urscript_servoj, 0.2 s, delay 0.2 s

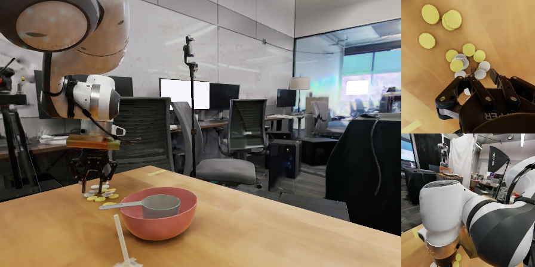R joints -15 70 61 -96 -62 119 6, 509 383 17, -13 4 -99, -86 49 14, 39. Camera 260 -366 285, 69 71 -14, 72 -69 -2
servoj([-0.2648, 1.2246, 1.0633, -1.6707, -1.0841, 2.0730, 0.0970])
rq_move(136)

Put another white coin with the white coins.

servoj([-0.2883, 1.1954, 1.0972, -1.6904, -1.0808, 2.0700, 0.1077])
rq_move(207)
